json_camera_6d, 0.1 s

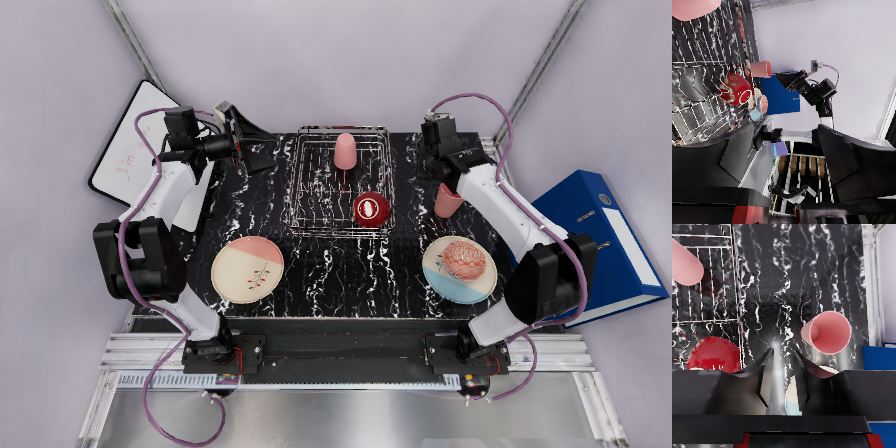R 244 -136 822, 13 -28 95, 99 3 -13, 27. L -155 -177 737, 91 -27 31, 17 -44 -88, 86. Camera 854, -1 -51 -86
{"right": {"position": [0.244, -0.136, 0.822], "rotation": [-0.013, -0.959, -0.282, 0.991, 0.025, -0.131], "gripper": 0.027}, "left": {"position": [-0.155, -0.177, 0.737], "rotation": [-0.370, -0.857, 0.357, 0.170, -0.441, -0.881], "gripper": 0.086}}

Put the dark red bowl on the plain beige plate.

{"right": {"position": [0.221, -0.122, 0.798], "rotation": [0.039, -0.970, -0.238, 0.982, 0.081, -0.168], "gripper": 0.027}, "left": {"position": [-0.155, -0.177, 0.738], "rotation": [-0.370, -0.857, 0.359, 0.169, -0.442, -0.881], "gripper": 0.086}}
